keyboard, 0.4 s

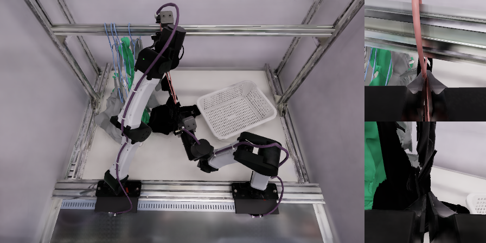R -22 730 446, -33 -24 91, 94 -5 33, 4. L -81 529 631, -20 31 93, 98 5 20, 4. Camera 957, -1 87 50, 100 1 0

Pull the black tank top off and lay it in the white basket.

R> f1 x4 L> d2 r5 w5 i1 x4
